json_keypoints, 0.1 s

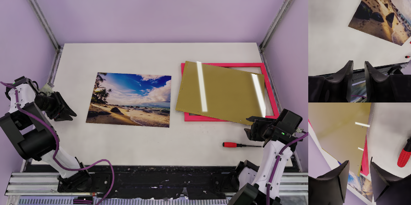R 209 -356 121, 60 -9 -80, -79 11 -60, 36. L 258 377 114, 27 -42 -87, 48 -72 50, 21. Camera -178 16 968, 50 1 -86, 0 -100 -1
{"right": {"points": [136.9, -345.6, 217.2, 230.7, -359.0, 138.5, 186.3, -352.6, 104.5]}, "left": {"points": [225.4, 427.6, 217.7, 267.4, 362.1, 124.0, 247.8, 392.0, 103.5]}}

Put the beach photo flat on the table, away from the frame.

{"done": true}
